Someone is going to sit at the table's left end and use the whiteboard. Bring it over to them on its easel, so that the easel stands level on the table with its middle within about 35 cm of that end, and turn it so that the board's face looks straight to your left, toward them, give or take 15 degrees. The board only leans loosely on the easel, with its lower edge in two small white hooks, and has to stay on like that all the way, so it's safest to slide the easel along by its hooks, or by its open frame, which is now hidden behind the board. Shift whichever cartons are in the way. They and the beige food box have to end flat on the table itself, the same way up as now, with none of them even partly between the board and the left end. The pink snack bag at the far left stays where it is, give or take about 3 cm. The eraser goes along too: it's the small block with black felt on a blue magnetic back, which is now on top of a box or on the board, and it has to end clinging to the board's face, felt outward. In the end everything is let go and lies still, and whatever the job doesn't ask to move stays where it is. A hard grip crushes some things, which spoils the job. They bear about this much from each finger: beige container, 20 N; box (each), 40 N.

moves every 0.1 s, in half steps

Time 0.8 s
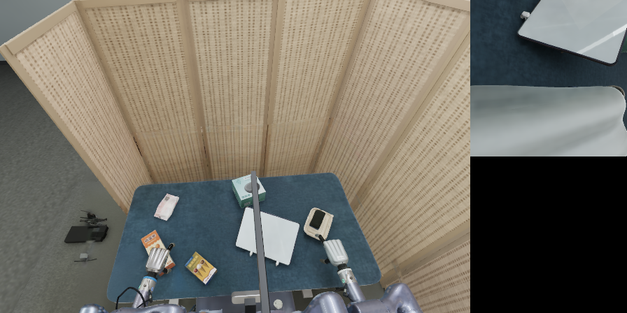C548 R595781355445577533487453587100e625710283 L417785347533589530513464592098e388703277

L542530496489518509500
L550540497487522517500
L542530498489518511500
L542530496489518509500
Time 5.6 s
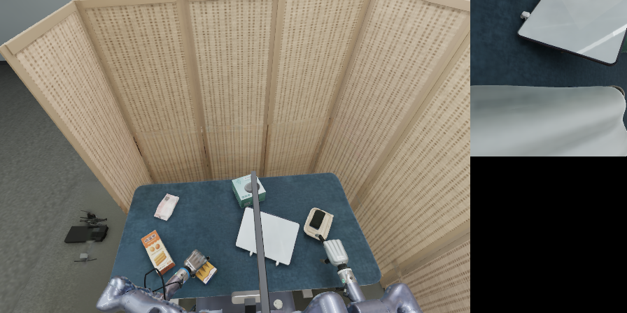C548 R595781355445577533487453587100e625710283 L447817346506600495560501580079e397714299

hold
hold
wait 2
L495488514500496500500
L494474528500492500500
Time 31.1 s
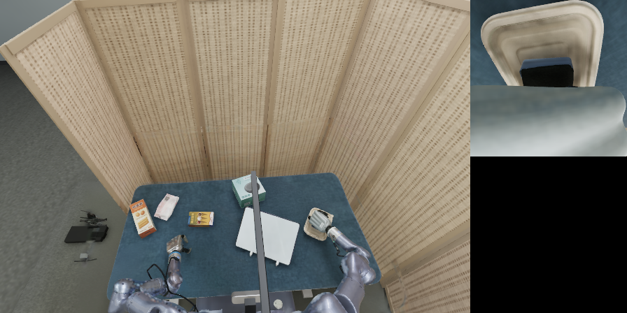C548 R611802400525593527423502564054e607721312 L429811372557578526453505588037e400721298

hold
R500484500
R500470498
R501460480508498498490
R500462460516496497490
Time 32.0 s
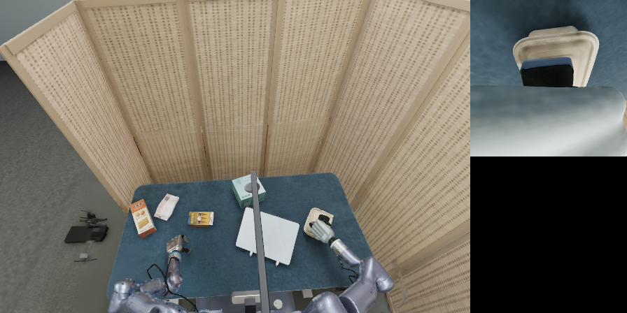C548 R607792387527585546419494558054e616715305 L429811372557578526453505588037e400721298

R473478448523494491490
R480488459514496497490
R474490464512496495490
R460482458521494487490
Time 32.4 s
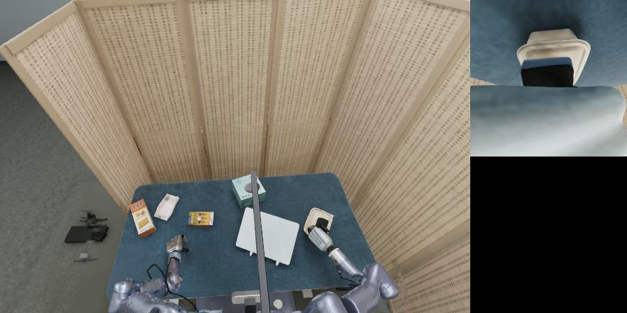C548 R602788379531575559416493553054e618716300 L429811372557578526453505588037e400721298

R468492464512496495490
R466492470512496495490
R454482467519494487490
R458492470510496495490
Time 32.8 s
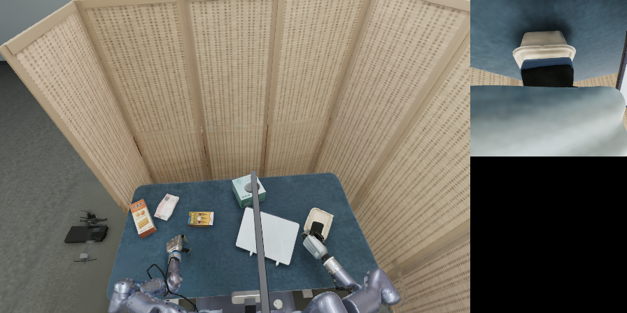C548 R594786373533566568413493549054e619719296 L429811372557578526453505588037e400721298

R457494476510498493490
R445488475517496485490
R449494477510496493490
R451494481511496491490
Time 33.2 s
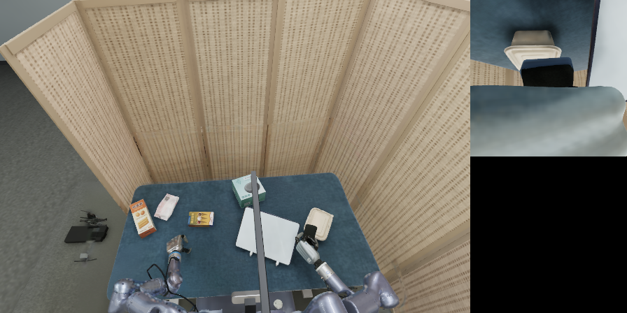C548 R585783369537555575412496547054e618722295 L429811372557578526453505588037e400721298

R441490483515496485490
R441496483511496491490
R441498487509496490490
R434498490509496486490
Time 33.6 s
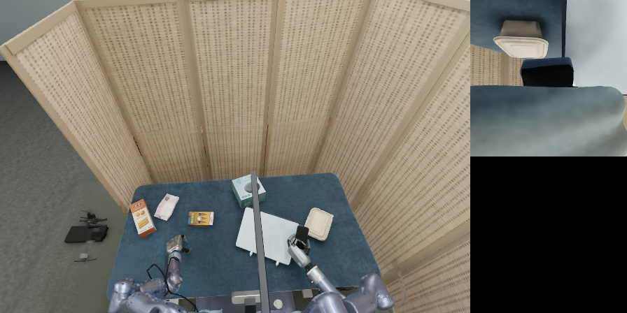C548 R573781366540544580410502544054e616726294 L429811372557578526453505588037e400721298

R438500492506496492490
R440504499504496492490
R432506502505494490490
R436506500502494494490
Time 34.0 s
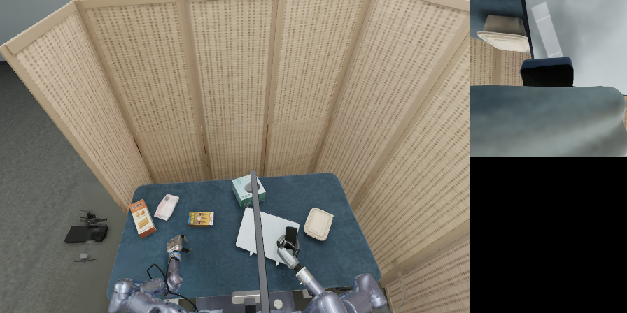C548 R560782366541537584409506541054e612730296 L429811372557578526453505588037e400721298

R440512507500494496490
R437518510498494498490
R441518511498492498490
R455520511494492502490
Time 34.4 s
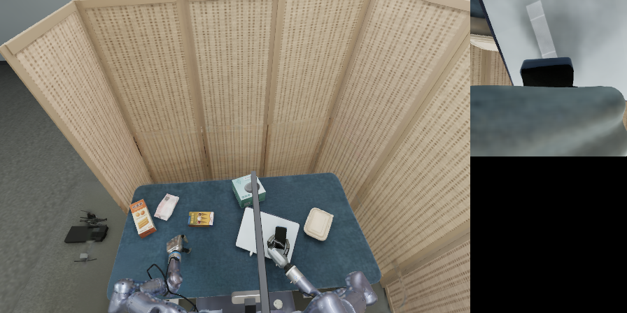C548 R549785368537538585407508537054e607734299 L429811372557578526453505588037e400721298

R467520514492494504490
R473518512494494502490
R477516511496494502490
R482514507496496502490
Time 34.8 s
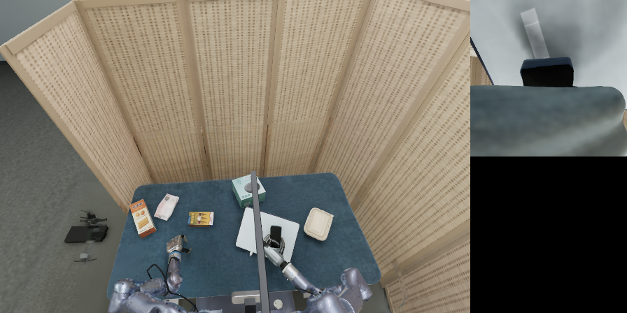C548 R544788370533542585406507533054e605735302 L429811372557578526453505588037e400721298

R488508505
R490508503496496502490
R492510506496496504490
R492512506496496502490
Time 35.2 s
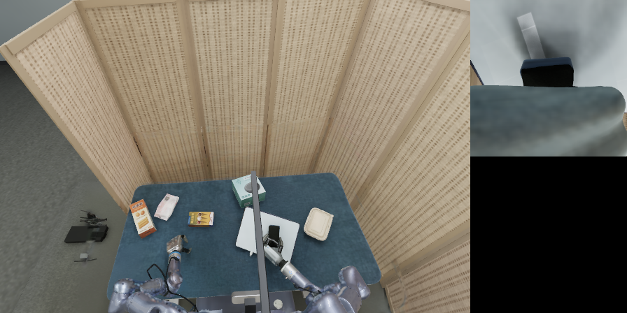C548 R543789372531544584405506531054e604735303 L429811372557578526453505588037e400721298

R490514505496496502490
R490510503
R494506500
R496504498
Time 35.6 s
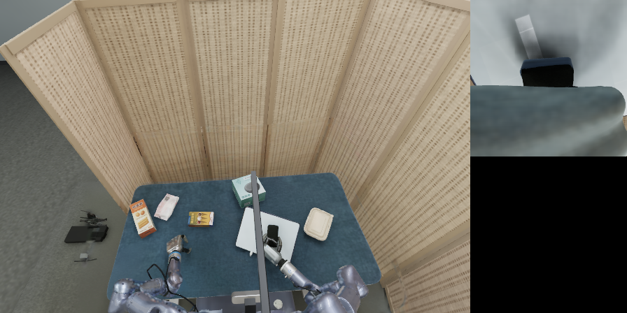C548 R541791373529546584405506530054e603735304 L429811372557578526453505588037e400721298

R498504498
R498502498
R496502496
R496502498
hold
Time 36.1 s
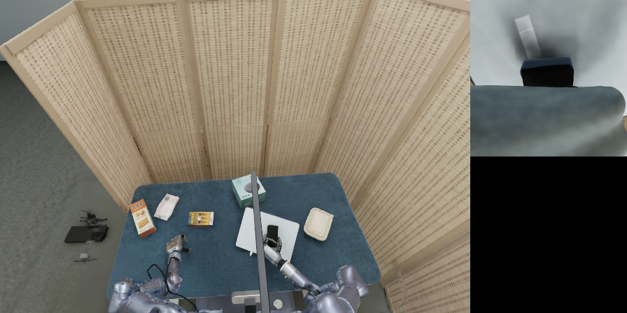C548 R541791372529546584405506530054e602735304 L429811372557578526453505588037e400721298

hold
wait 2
R502504502
R504510506
R502508506
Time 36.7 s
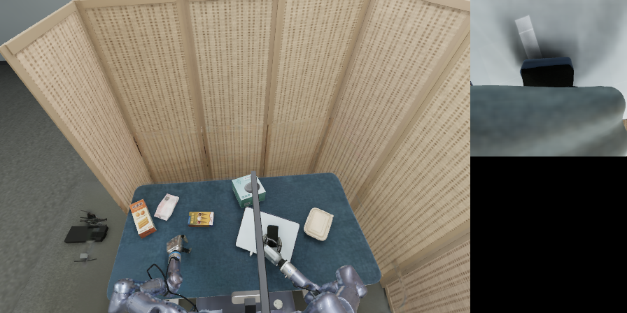C548 R542792373529546584405506530054e602736304 L429811372557578526453505588037e400721298

R502506506
R502508508
R504508508
R500504506
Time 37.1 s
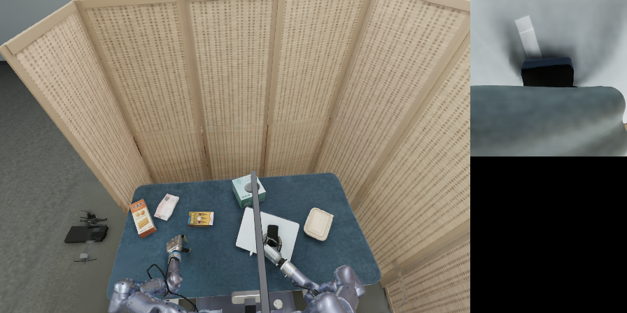C548 R542794374529546584405506530054e601737305 L429811372557578526453505588037e400721298

R500502504
R500500500
hold
hold
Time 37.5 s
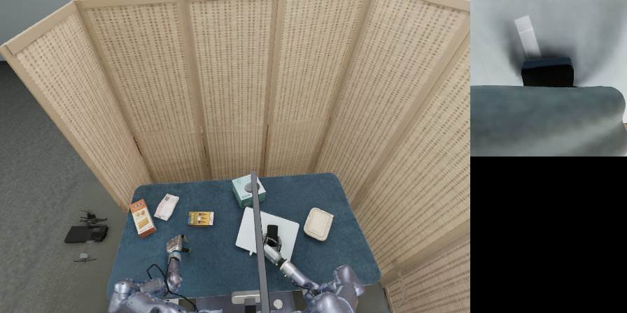C548 R542794374529546584405506529054e600737305 L429811372557578526453505588037e400721298

hold
hold
R502500502500500500529
R500500502500500500529
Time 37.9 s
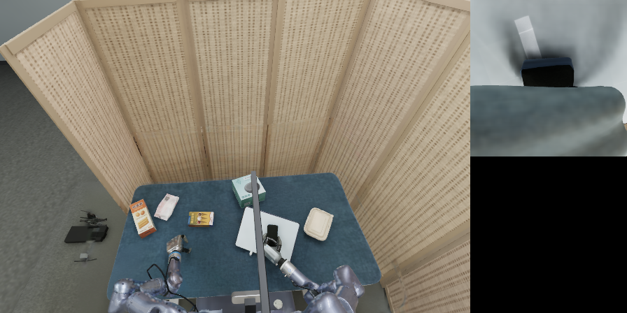C548 R542794374529546584405506530061e600737305 L429811372557578526453505588037e400721298

R500500500500500500516
R500498500500500500505
hold
hold
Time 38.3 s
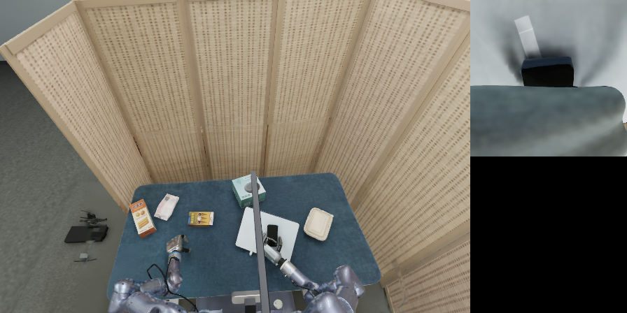C548 R542794374529546584405506529069e601736305 L429811372557578526453505588037e400721298

hold
R497484488
R491468475
R484466465494500504500
R480470459488502503500
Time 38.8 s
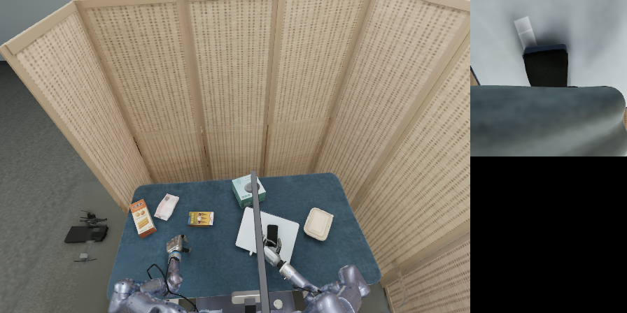C548 R539788369528548583405506529069e604734304 L429811372557578526453505588037e400721298

R468488456478502507490
R460508458467502512490
R456520463465502512487
R456524467465502512491
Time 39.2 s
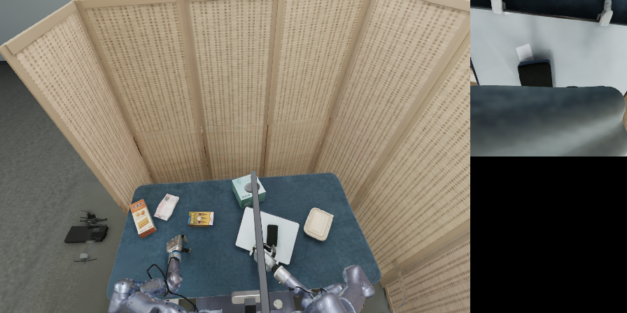C548 R531789361526566570405506530059e606732304 L429811372557578526453505588037e400721298

R451532473465502512489
R447534475465500512492
R449540479465500514490
R451544481465502514494
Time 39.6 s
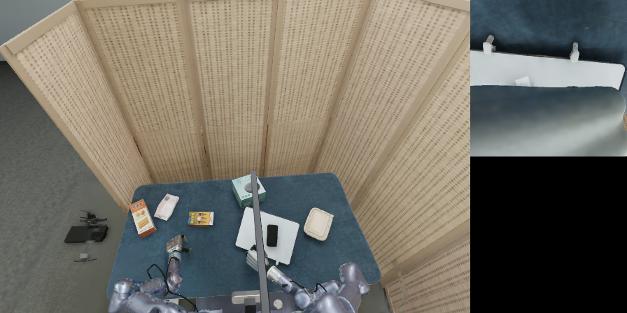C548 R521797356519584551405504529042e603733306 L429811372557578526453505588037e400721298

R453548483465504512500
R457546486469506510500
R470532492480504507500
R478528493484504505500
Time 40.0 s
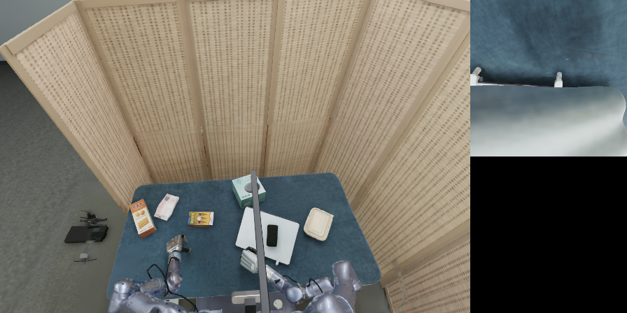C548 R515805354516593534405504532040e598736309 L429811372557578526453505588037e400721298

R482528495486504505500
R480528495486504505500
R484522497488504503500
R486516497490504503500
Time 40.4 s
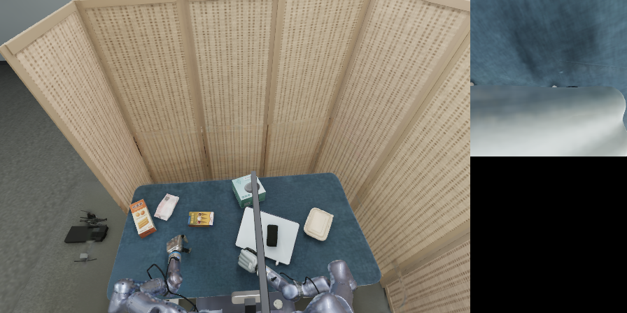C548 R512810354514596525406505535040e595737310 L429811372557578526453505588037e400721298

R490512495492504504500
R492512496494504502500
R492514498494502502500
R492514498494502502500
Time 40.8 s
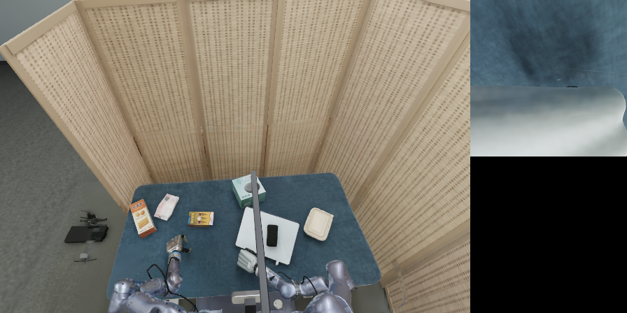C548 R511813353513597520407505537040e594738310 L429811372557578526453505588037e400721298

R492510500496502502500
R492506498
R496502498
hold
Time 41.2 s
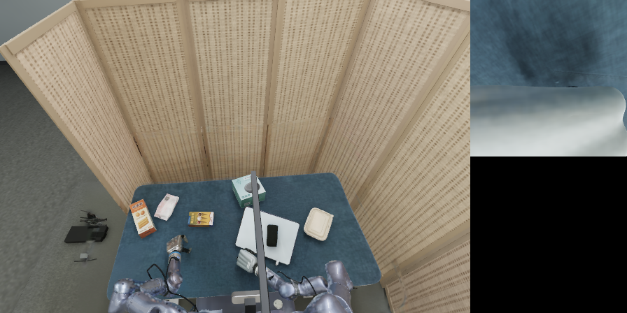C548 R510814353513597518408505538040e593739310 L429811372557578526453505588037e400721298

hold
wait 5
R505504512
R509508523
R511504525
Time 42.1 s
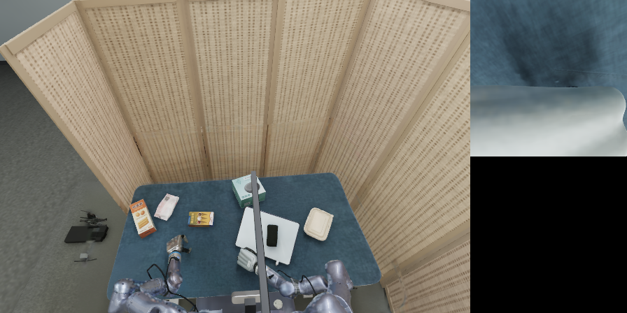C548 R511815355512598517408505538040e593738310 L429811372557578526453505588037e400721298

R509502523
R507502520
R509500523
R507500518
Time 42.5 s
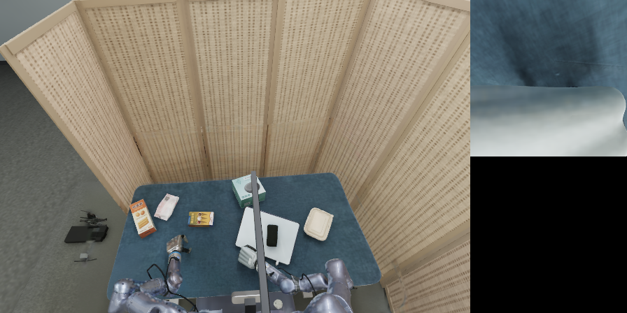C548 R512816358512598517407505538040e593738311 L429811372557578526453505588037e400721298

R507500518
R507498518
R507498518
R505498512500500498463
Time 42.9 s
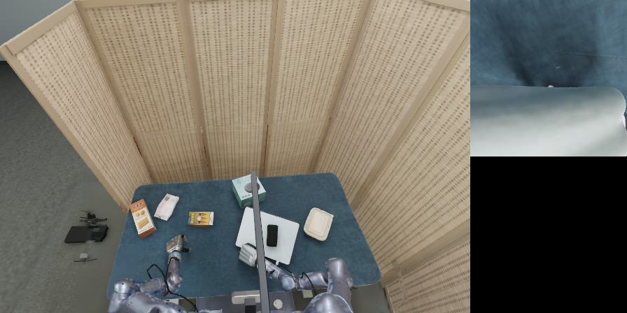C548 R513816361513598517407505538026e593737312 L429811372557578526453505588037e400721298

R504498508500500498463
R500496504500500500494
R500496504502500500493
R500496504502500500493
R500498504
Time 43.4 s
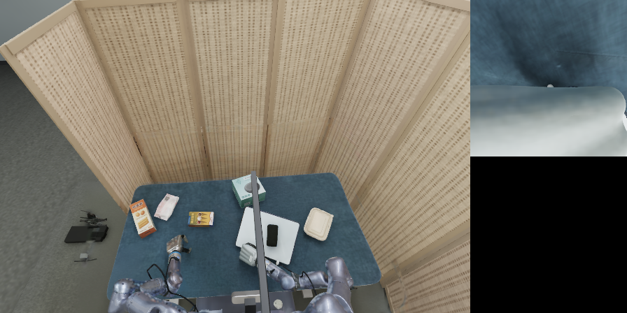C548 R513817361513598517407506538013e593737312 L429811372557578526453505588037e400721298

R500498504
R500498504
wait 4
R484498507
R469498512500504500493
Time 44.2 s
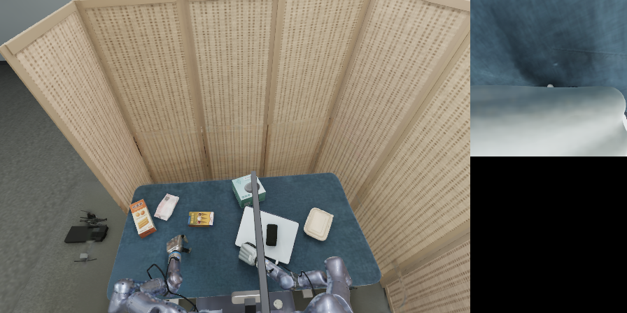C548 R512817362513598518408506538013e591737313 L429811372557578526453505588037e400721298

R447498517500506500493
R435498520500508502493
R427498522500508502493
R427500520498508502493
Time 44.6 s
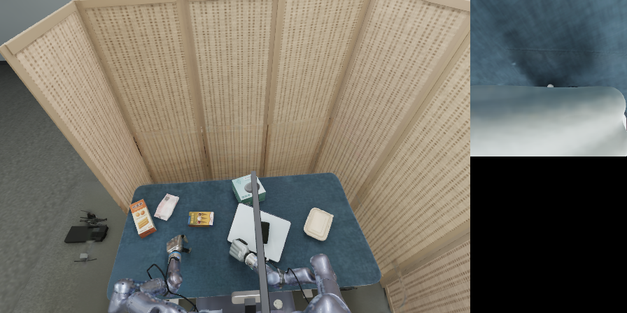C548 R500816367514597518410505543013e578739317 L429811372557578526453505588037e400721298

R447500513
R447500511498504500493e435492520
R443504517500506500493e423488520
R445502511
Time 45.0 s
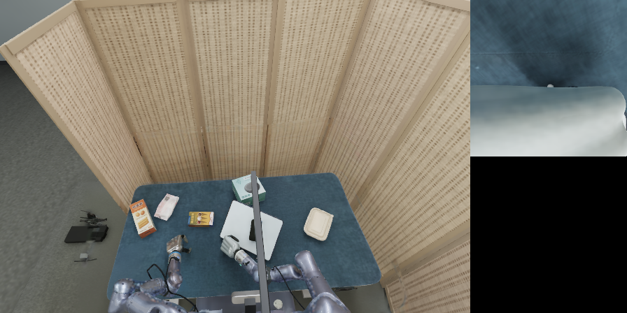C548 R489816371514597517412505547013e565739320 L429811372557578526453505588037e400721298

R456502505498502500493
R463502510498504500493
R465502508
R470502502498502500493e454484507
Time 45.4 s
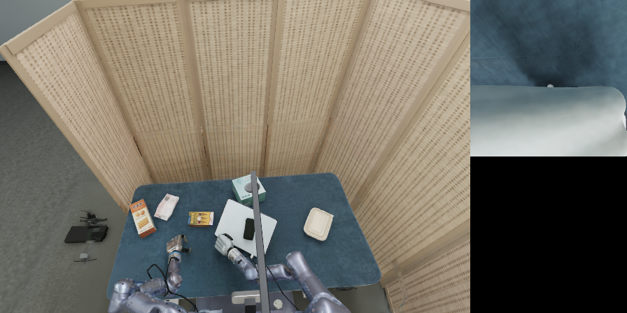C548 R482816374515598516413505549013e557738320 L429811372557578526453505588037e400721298

R478502501e459480512
R482502501
R486502503500502498493
R486502503
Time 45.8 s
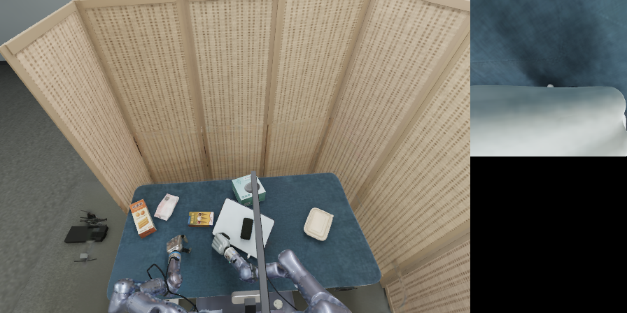C548 R478816375515598516414505551013e550735321 L429811372557578526453505588037e400721298

R486502501
R488502503
R492504502
R496504500
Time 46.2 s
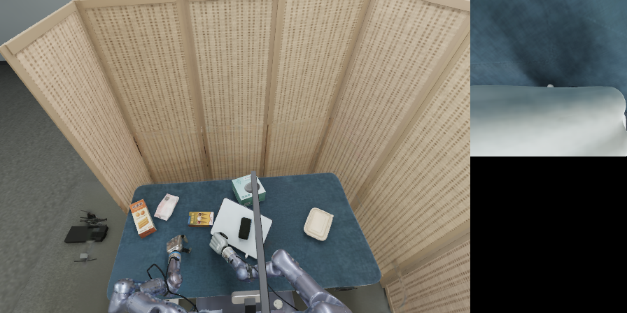C548 R476816375515598516414505551013e545733321 L429811372557578526453505588037e400721298

hold
hold
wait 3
R502502498500502500529
R502502498500502500529
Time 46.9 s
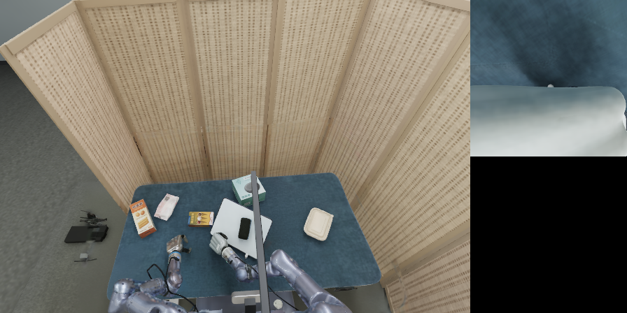C548 R476816375516597516414505551021e544732321 L429811372557578526453505588037e400721298

R502500500500500500517
R500500500500500500505
hold
hold
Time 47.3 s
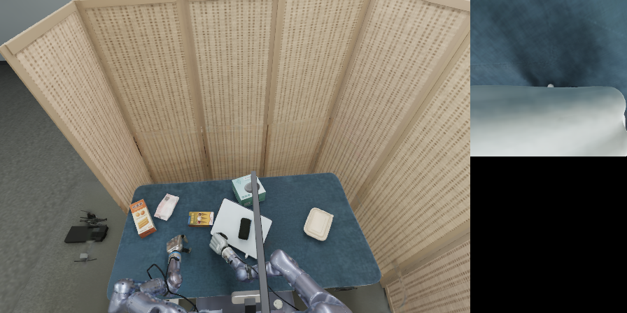C548 R476816375516597516414505551029e544732322 L429811372557578526453505588037e400721298

hold
R495488488
R487474477
R492464459496498508506
